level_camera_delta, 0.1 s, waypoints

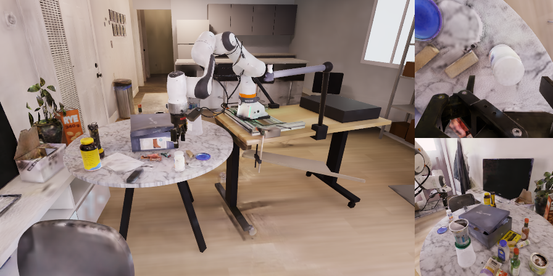R -137 496 1109, 1 100 1, -28 1 -96, 82. Camera 635, 0 39 92, 100 0 0

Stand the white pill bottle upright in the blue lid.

R496512494499497501499
